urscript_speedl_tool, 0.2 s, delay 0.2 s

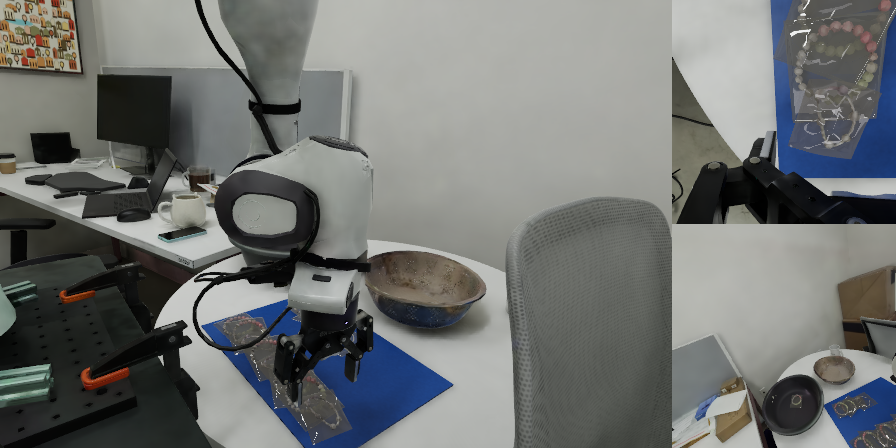R 4 392 470, -1 100 0, 82 0 57, 88. Camera 447, 2 30 95, 100 -5 0

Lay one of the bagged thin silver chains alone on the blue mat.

speedl(in_tool([0.000, 0.000, 0.000, 0.00, 0.00, 0.00]), a=5)
rq_move(0)
